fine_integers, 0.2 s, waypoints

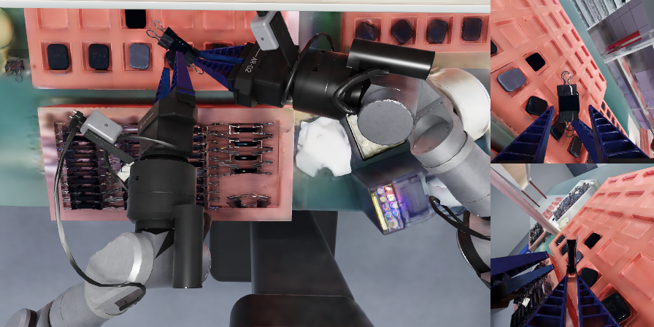R 398 162 195, 22 93 -29, 69 -36 -62, 14. L 384 203 220, 88 6 -47, 43 -53 73, 49. Camera 368 92 788, -22 0 -97, 1 -100 0
39773,16162,19538,-18430,-5933,-7471,1430,38414,20255,22048,20518,11761,12694,4937

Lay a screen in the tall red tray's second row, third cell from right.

40522,16846,19862,-18421,-5614,-7467,0,38187,19632,21548,20666,11679,12627,4964
